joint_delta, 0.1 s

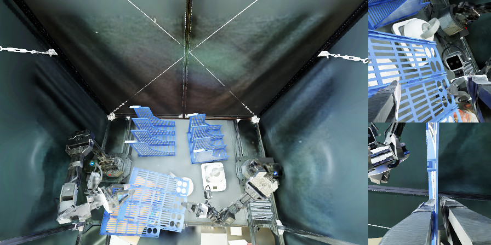R joints 45 25 19 63 -87 52, -209 4 246, 36 89 28, 6 28 -96, 2. L joints -74 -17 3 66 109 -135, -151 229 420, 47 -77 -44, -36 -62 70, 52. Camera -185 17 1139, 44 -1 -90, 2 -100 2

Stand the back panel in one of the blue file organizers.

R517432598492423528498 L501513492512508492501
